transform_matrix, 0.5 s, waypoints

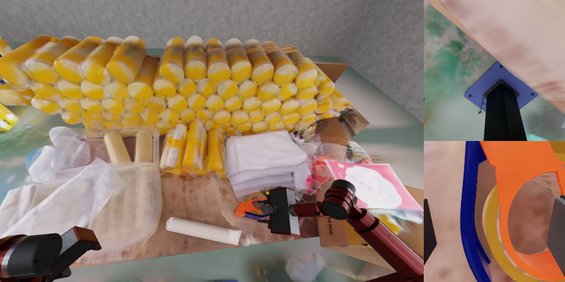R 490 -195 82, 18 38 -91, 97 -20 11, 59. L 378 432 121, 0 -1 -100, 68 -73 1, 78. Camera 361 65 740, 61 -9 -79, -6 -100 6
right matrix: 0.146 0.973 0.179 0.490 0.903 -0.205 0.377 -0.195 0.404 0.106 -0.909 0.082; gripper: 0.059
left matrix: 0.734 0.680 -0.001 0.378 0.680 -0.734 -0.011 0.432 -0.008 0.008 -1.000 0.121; gripper: 0.078

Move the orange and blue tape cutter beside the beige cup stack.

right matrix: 0.145 0.974 0.177 0.490 0.904 -0.203 0.377 -0.194 0.403 0.105 -0.909 0.054; gripper: 0.057
